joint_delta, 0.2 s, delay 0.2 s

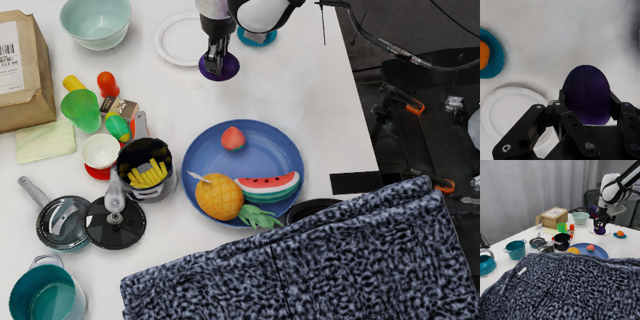R joints -14 24 -1 -113 1 139 2, 597 -166 98, 2 0 -100, 29 96 1, 56. Camera 606 569 943, -3 -50 -86, -100 8 -1

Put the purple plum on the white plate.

R450586494639507433423460
